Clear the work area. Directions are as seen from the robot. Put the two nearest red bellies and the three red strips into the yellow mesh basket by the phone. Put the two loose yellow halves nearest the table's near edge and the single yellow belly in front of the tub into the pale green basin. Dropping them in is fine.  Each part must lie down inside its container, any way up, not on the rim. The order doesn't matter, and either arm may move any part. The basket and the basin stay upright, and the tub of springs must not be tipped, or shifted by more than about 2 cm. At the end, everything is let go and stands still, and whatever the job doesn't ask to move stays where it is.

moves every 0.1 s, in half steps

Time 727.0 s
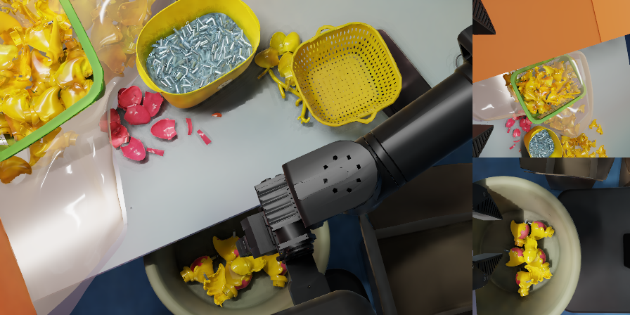C576 R513746272500600499406500466046e588649307 L403627273496584555600499509108e416591168

hold
R479474537500484500479
R457448574500466500479
R459454570505480504484
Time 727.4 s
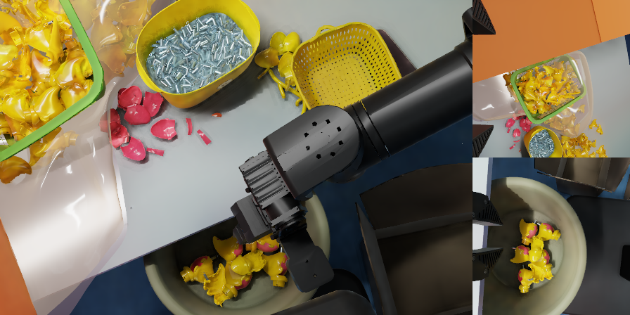C576 R509741279501600499412500453029e586645308 L403627273496584555600499509108e416591168

R480480533506498502494
hold
hold
hold
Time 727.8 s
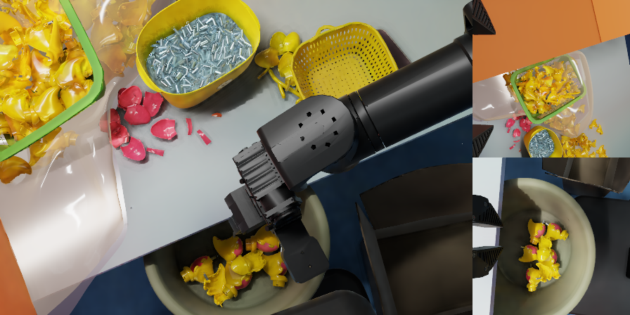C576 R508739281500600500412500453026e585643308 L403627273496584555600499509108e416591168

hold
R495500507e497500501
R487504519500498500500e491500501
R476510534502494501500e480502504
R465516547501494503500e471504505
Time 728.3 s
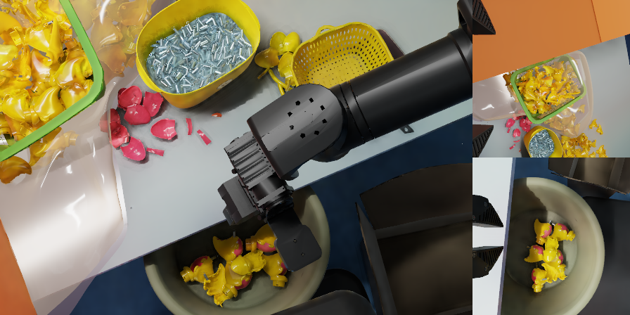C576 R504741286500600500413500451026e582644308 L403627273496584555600499509108e416591168

R458520560501492503500e462506506
R457520570502492501500e454508505
R455520573502492501500e448510503
R455518575502490501500e446512502
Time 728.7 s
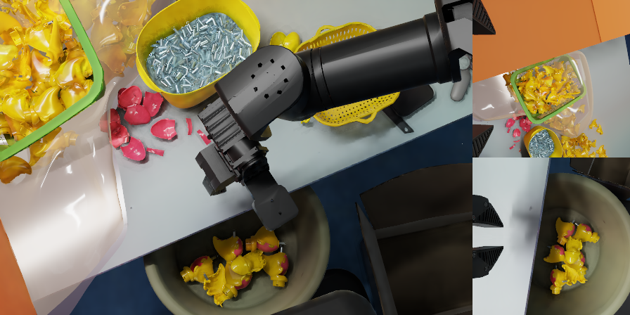C576 R497744298499600501416500446026e574645309 L403627273496584555600499509108e416591168

R458516572502490501500e443512499
R462512567500492500500e444512497
R471508560499492497500e446512496
R475506553499494497500e449512493
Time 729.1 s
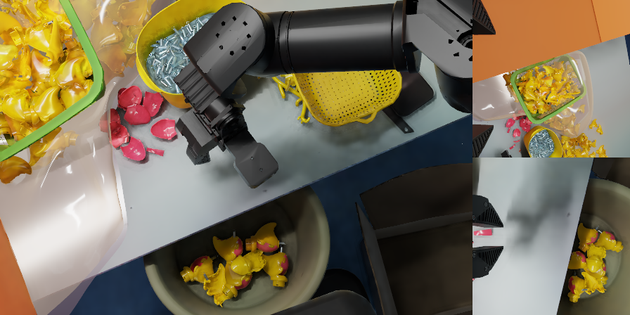C576 R489746313500600501420500440026e562647308 L403627273496584555600499509108e416591168

R479504541498496499500e458510494
R485502531498496499500e466508494
R490502522e474508495
R494502511e484506497
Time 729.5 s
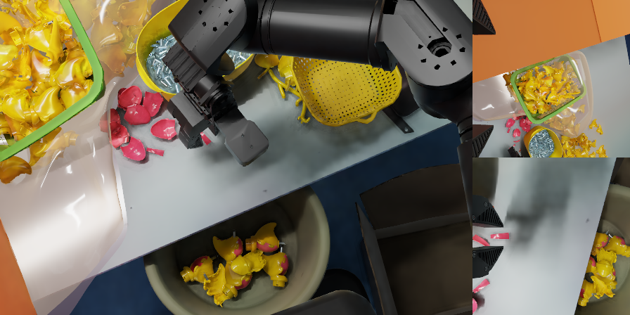C576 R486746319500600500422500438026e555648307 L403627273496584555600499509108e416591168

Re494504498
hold
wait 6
R500512500
R499524502
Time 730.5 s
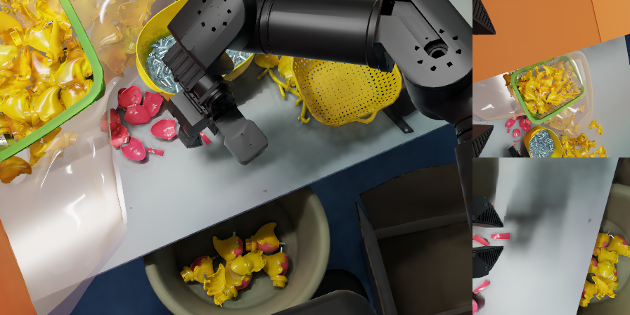C576 R486748319500600500422500438026e555649307 L403627273496584555600499509108e416591168

R502530501
R503530499
R504524499
R503520499
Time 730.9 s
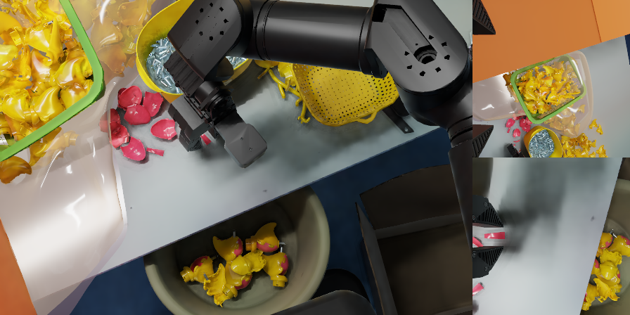C576 R486753319500600500422500438026e553652307 L403627273496584555600499509108e416591168

R502520501
R502516501
R504512501
R504506501498498499474e501514498
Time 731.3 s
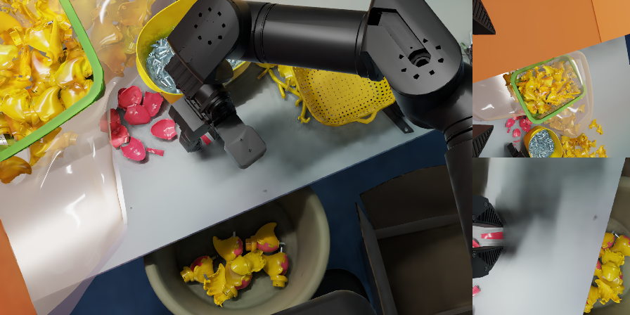C576 R486755320500600500422500437022e553654306 L403627273496584555600499509108e416591168

R503504499498498499474e501514498
R499500497500502500483
R500500500500502500491
R500500500500500500491
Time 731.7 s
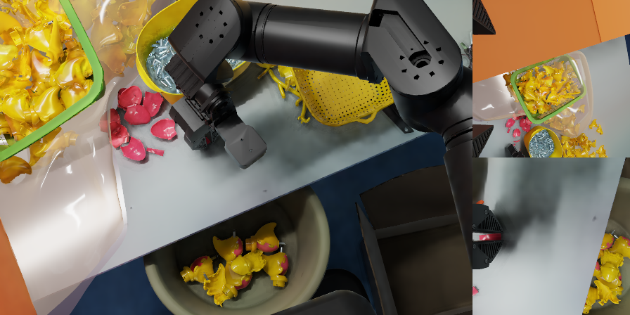C576 R486755320500600500422500437009e553655306 L403627273496584555600499509108e416591168

R500500500500500500491
R500478500
R500456500
R540438507502508501491
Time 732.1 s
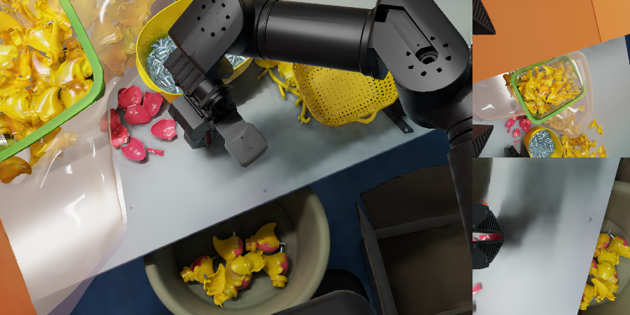C576 R487750319501600499422500438009e557652307 L403627273496584555600499509108e416591168

R583434512502514501491
R605434515500518500491
R602432512499518502491
R600432511501518503491
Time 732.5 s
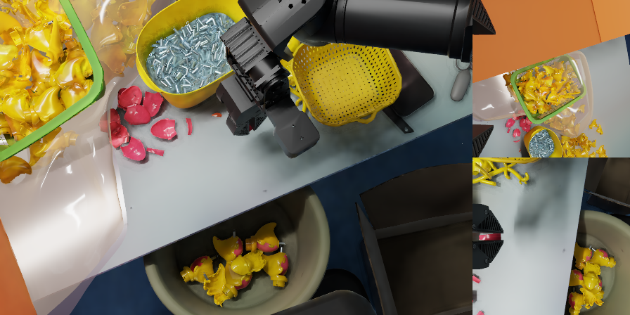C576 R507737321500600499415500448009e579645309 L403627273496584555600499509108e416591168

R602432512502518501491
R559460506500510500491
R518486504
hold
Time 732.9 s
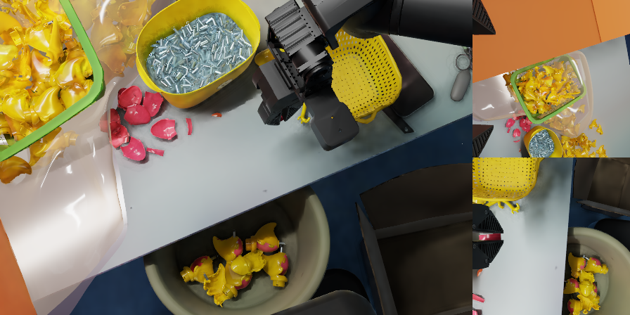C576 R517730322500600499412500453009e592641306 L403627273496584555600499509108e416591168

hold
hold
R533498528500512500491e523500493
R611496587500536500491e572502476
R683496625503556499491e606506456
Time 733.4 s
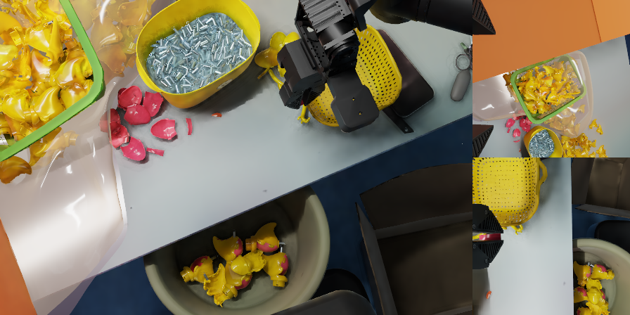C576 R531730333500600499406500467009e598641304 L403627273496584555600499509108e416591168

R669496599503550499491e591506458
R585498542500524500491e541504478
R520498509
R500500500
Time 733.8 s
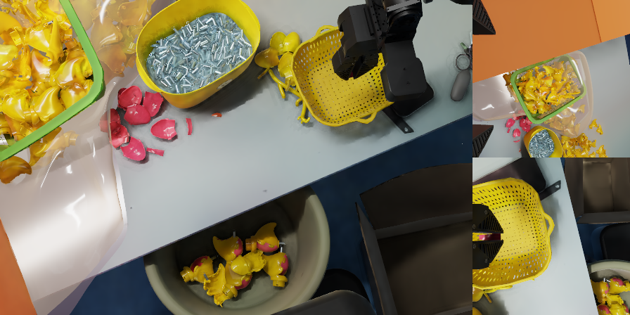C576 R547730341500600500401500483009e608642299 L403627273496584555600499509108e416591168

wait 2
R499500502500500500514
R499500502500500500513
R500500500500500500510
hold
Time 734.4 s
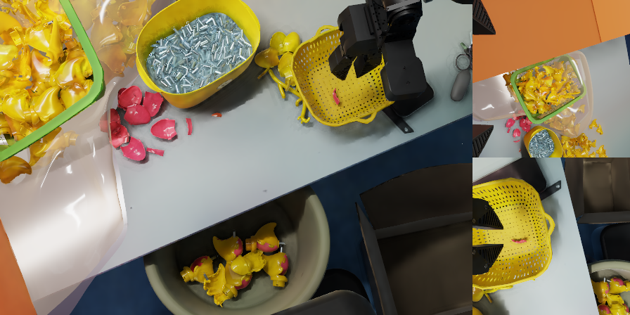C576 R547730341500600500401500483020e608642299 L403627273496584555600499509108e416591168

hold
hold
hold
R467474474514502503500
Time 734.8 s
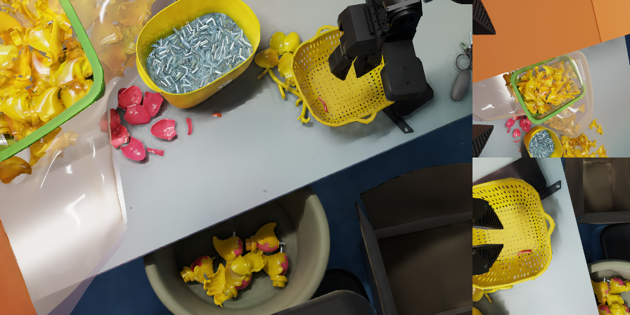C576 R546729341500600501401500484020e609642299 L403627273496584555600499509108e416591168

R436446446528504505500
R451456458520500505500
R484482484506498502500
R503498503
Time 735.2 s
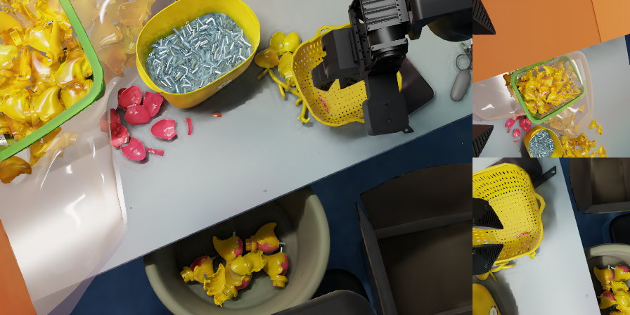C576 R539723334498599511401500485020e614641295 L403627273496584555600499509108e416591168

hold
hold
R492502504e492500506
R467512503e473500518
R432524500498500499500e443500535
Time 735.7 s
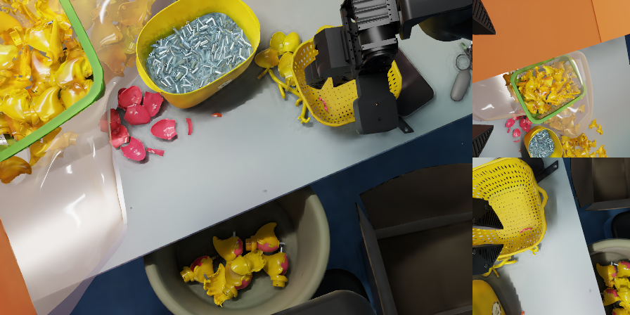C576 R534724335498599512401499485020e610641298 L403627273496584555600499509108e416591168

R403540494e416504547
R380550486497498497500e394508550
R367558475e378514546
R359560466e370518538
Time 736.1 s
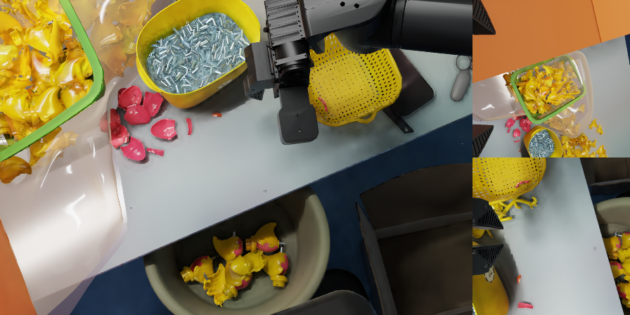C576 R509733333499599511401500485020e589642306 L403627273496584555600499509108e416591168

R363560456e371520525
R373556452e377522512
R392550452502498501500e396520502
R417538458e420516498
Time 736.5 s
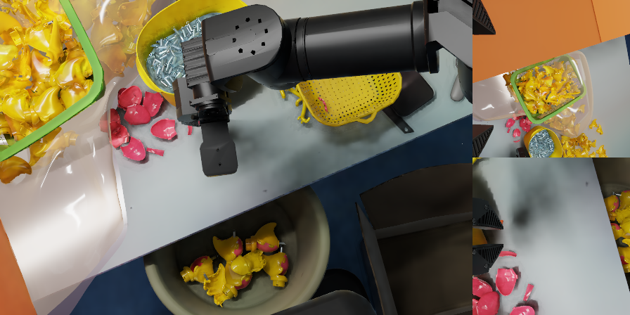C576 R485743324498599512401500485020e567645309 L403627273496584555600499509108e416591168

R451524470e451512496
R481512487e480506497
R497506497
hold
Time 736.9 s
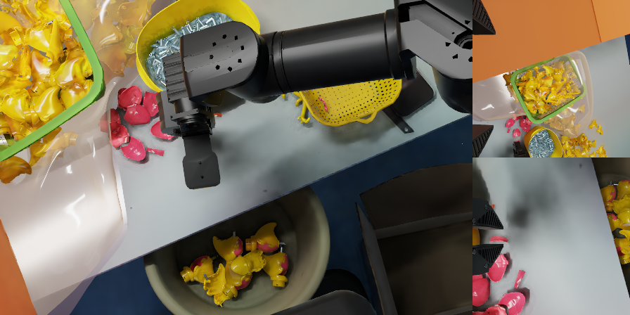C576 R480745321498599512401500484020e562647309 L403627273496584555600499509108e416591168

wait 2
R499514504
R497524509
R499530510
R497526509
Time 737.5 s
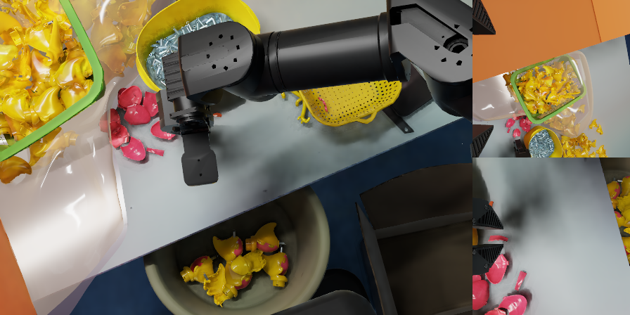C576 R480749323498599511401500485020e560649308 L403627273496584555600499509108e416591168

R498528506
R499530502
R502528501
R502518501
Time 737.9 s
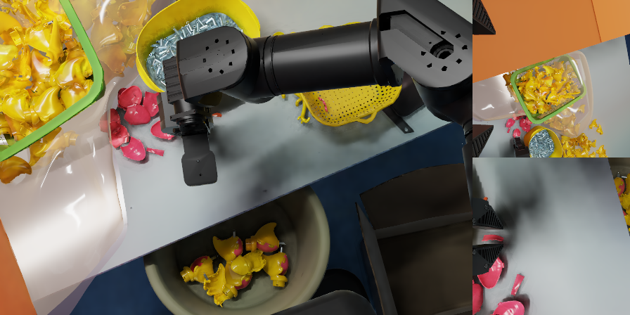C576 R479754324498599511401500485020e558651308 L403627273496584555600499509108e416591168

R502510501
R500506500500500500479
R501504498500500500479
R501502498500500500487
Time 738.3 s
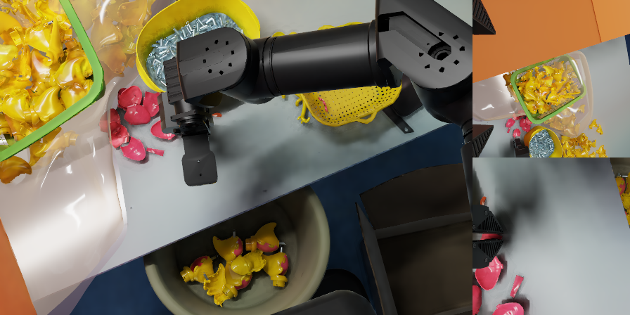C576 R479755324498599511401500485008e558652308 L403627273496584555600499509108e416591168

R500502500500500500493
R501502498500498500493
R501502498500498500493
R501478496
R502456494
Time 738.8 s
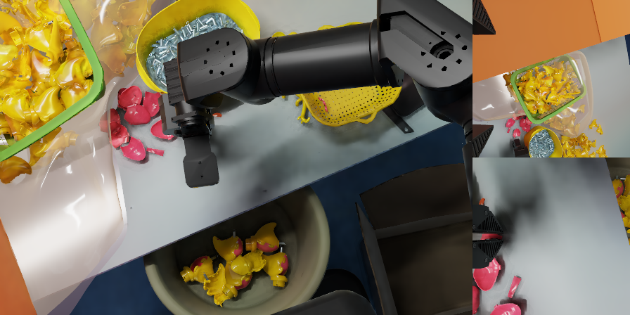C576 R480755323499599511401500484008e559652308 L403627273496584555600499509108e416591168

R527424507496500501493
R557406520492500499493
R572398531490500499493
R569398528489498500493
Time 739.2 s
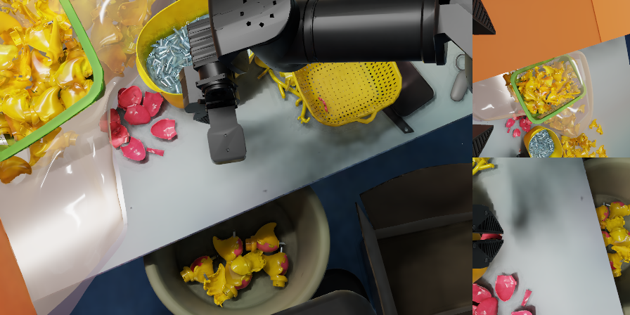C576 R492736325500600503401501483008e570643309 L403627273496584555600499509108e416591168

R538436519
R509476512
R499496497
R499496497
R498496499
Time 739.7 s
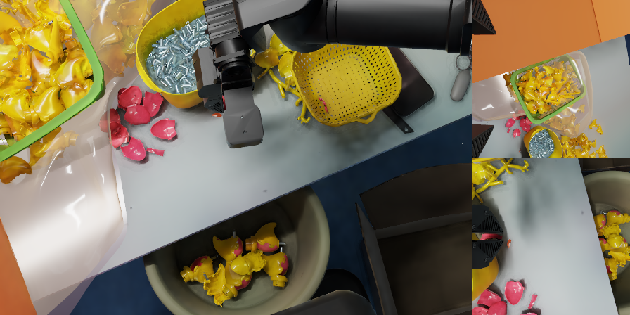C576 R495731327500600502401500483008e575640309 L403627273496584555600499509108e416591168

hold
hold
hold
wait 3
R513498506e511500500
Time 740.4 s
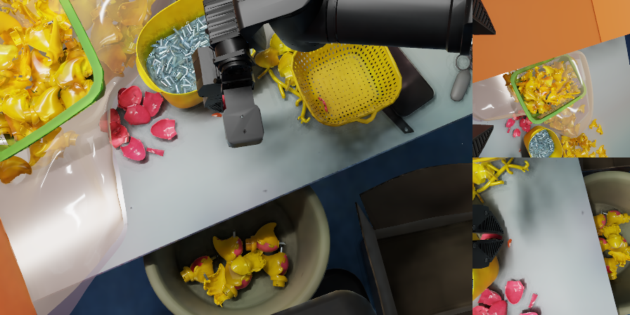C576 R495731327499600502401500483008e576640309 L403627273496584555600499509108e416591168

R548496527e537502498
R595494554499500502493e571504491
R640496568e599506484
R668498565e611508473
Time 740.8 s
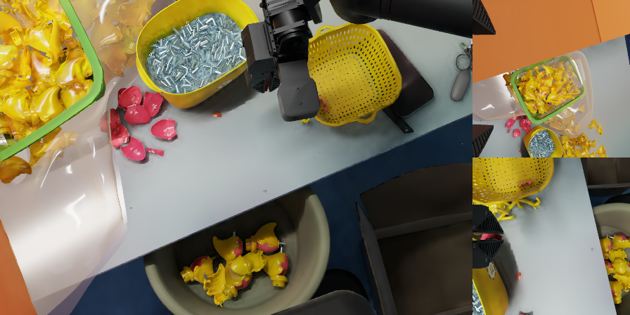C576 R516730337499600502402499481008e589640306 L403627273496584555600499509108e416591168

R680498550498504499493e610510464
R674500531496504499493e599510460
R647504515e578508464
R594504505e549506475
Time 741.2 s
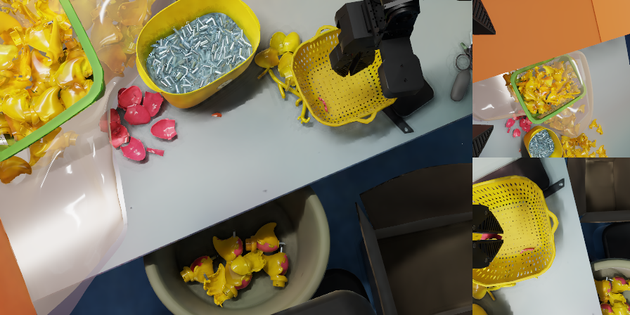C576 R548729343500600500402500483008e607642300 L403627273496584555600499509108e416591168

R538502501e518504489
R506500500
hold
hold
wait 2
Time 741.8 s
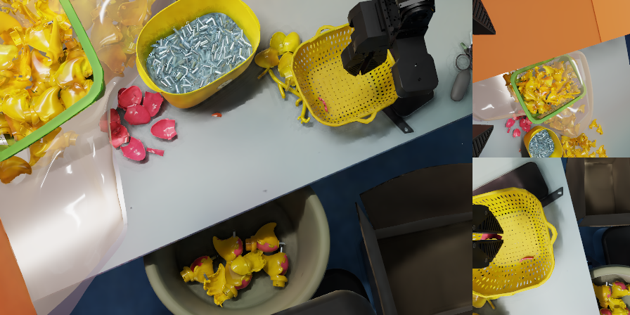C576 R551729343499600500401500483008e610642298 L403627273496584555600499509108e416591168

R501502498498500499540
R501502498498500499540
R500502500498500499540
R500502500501500498522
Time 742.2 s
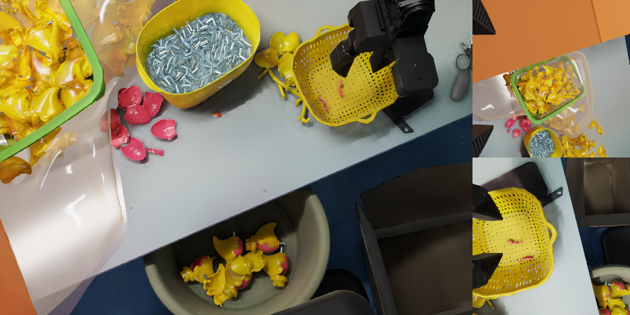C576 R551729343500600500401500483048e609642299 L403627273496584555600499509108e416591168

R501500498501500498510
R501500498
hold
hold
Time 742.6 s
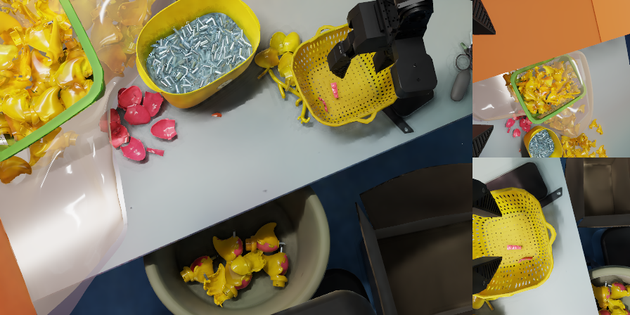C576 R551730343500600500401500483054e609642299 L403627273496584555600499509108e416591168

hold
R469472474514502503500
R438446447528504505500
R449456457519498507500
R481484483506496502500
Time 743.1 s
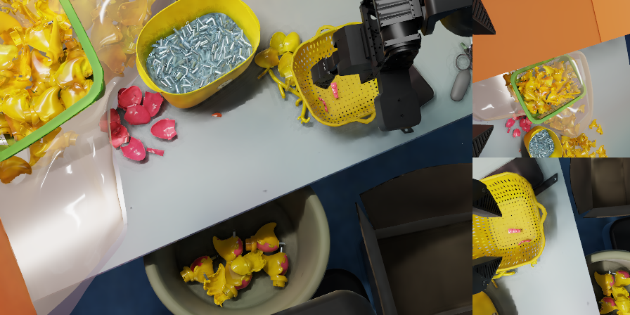C576 R543723336498599511401500484054e616641294 L403627273496584555600499509108e416591168

hold
hold
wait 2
R489500500e494500504
R461508501e473498518
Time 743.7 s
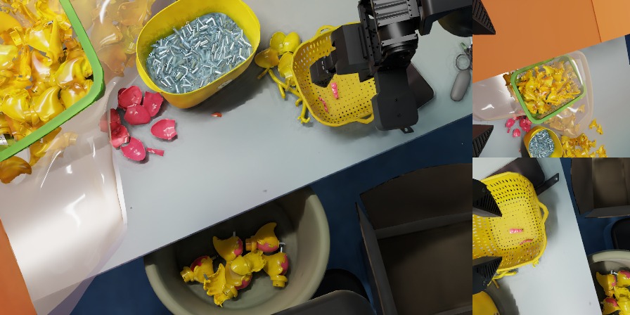C576 R541723336498599512401500485054e614640295 L403627273496584555600499509108e416591168

R423518501497500501500e444498538
R392530494e415502549
R367540486e391504553
R349548471496498499500e370508550
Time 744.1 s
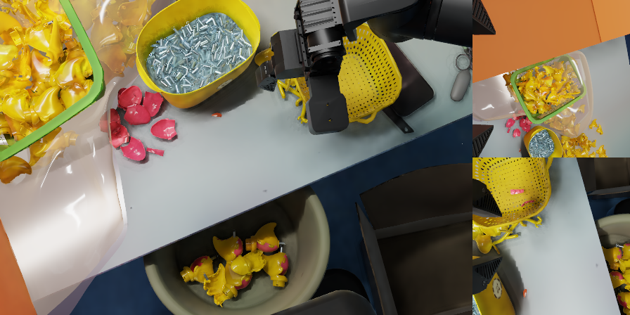C576 R517729335498599511401499485054e597641304 L403627273496584555600499509108e416591168

R341552457e357514541
R339554444e353518527
R348554432e356520511
R364548427501498498500e367520498
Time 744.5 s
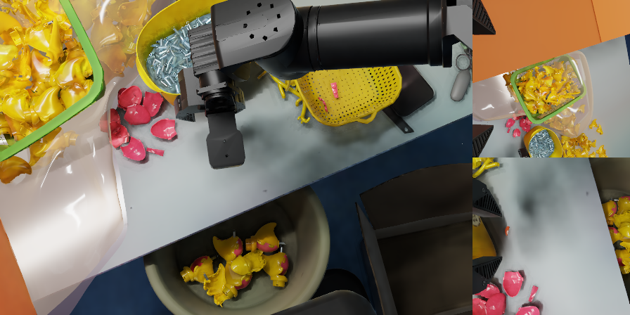C576 R486738324498599511401500485054e569643309 L403627273496584555600499509108e416591168

R386540431e387520490
R415532441502500501500e415516487
R451522464e451510489
R483510483e480506495
